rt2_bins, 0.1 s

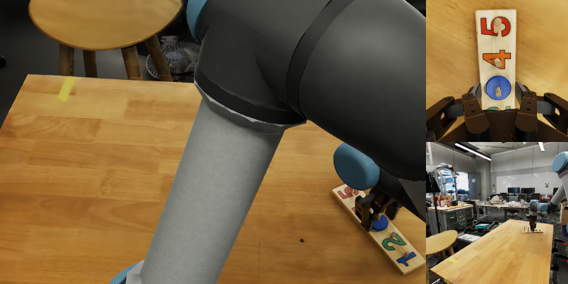R 445 -255 34, 0 0 -100, 55 -83 0, 49. Camera -194 -3 865, 69 7 -72, 10 -99 0

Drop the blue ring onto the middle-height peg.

0 128 128 128 128 128 128 97
